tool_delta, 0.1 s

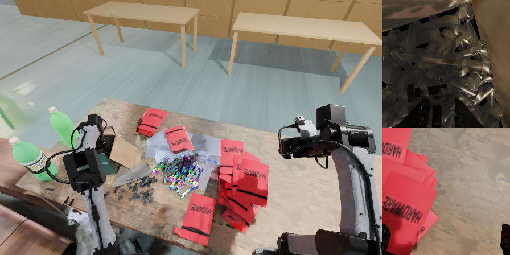R 375 544 415, -4 87 49, 100 1 6, 94. L -475 801 601, -24 95 18, 27 -11 96, 24. Camera 867, 0 71 70, 100 0 0

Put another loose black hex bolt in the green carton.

R500500500 L511500489498504499501
